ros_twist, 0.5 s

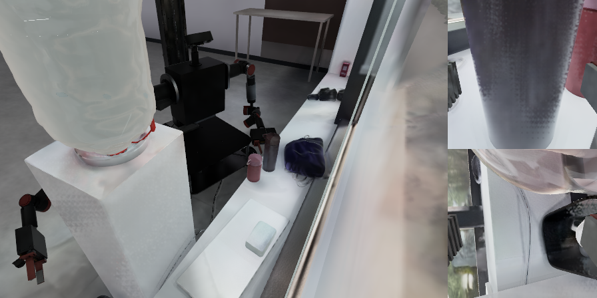R 428 -968 424, 92 -17 -35, -35 -1 -94, 70. L 501 86 473, 82 -56 -14, -56 -83 0, 70. Camera 1113 -736 1239, -61 51 -60, 64 76 0

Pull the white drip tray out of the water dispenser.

right_twist: {linear: {x: 0.000, y: 0.000, z: 0.000}, angular: {x: 0.00, y: 0.00, z: 0.00}}
right_gripper: {position: 0.069}
left_twist: {linear: {x: -0.032, y: 0.005, z: 0.016}, angular: {x: 0.00, y: 0.00, z: 0.00}}
left_gripper: {position: 0.070}
